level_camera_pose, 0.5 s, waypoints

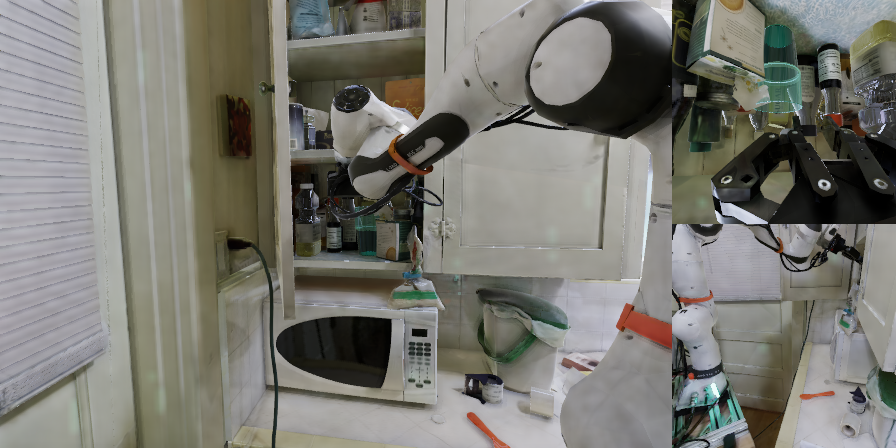R 51 19 968, 7 52 85, -100 0 7, 31. Camera 562, 0 10 99, 100 1 0
R513505492507552585400500507031

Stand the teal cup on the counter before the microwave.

R513502496509550586401500510032
